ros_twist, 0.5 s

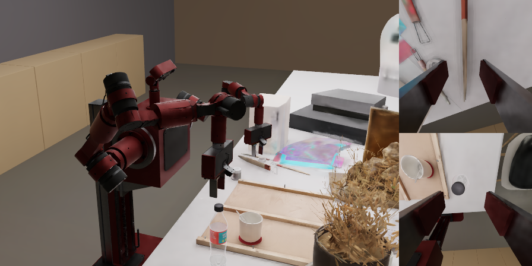R 407 -319 307, 0 -1 -100, -5 -100 1, 55. L 327 573 73, 0 0 -100, -49 -87 0, 44. Base. Head 1 47. Camera 808 -1526 962, -34 88 -34, 93 36 0

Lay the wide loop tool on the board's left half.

right_twist: {linear: {x: 0.000, y: 0.000, z: 0.000}, angular: {x: 0.00, y: 0.00, z: 0.00}}
right_gripper: {position: 0.054}
left_twist: {linear: {x: 0.001, y: 0.000, z: -0.085}, angular: {x: 0.00, y: -0.01, z: -0.03}}
left_gripper: {position: 0.044}
cmd_vel: {linear: {x: 0.000, y: 0.000}, angular: {z: 0.000}}
head: {pan: 0.00, tilt: 0.00}
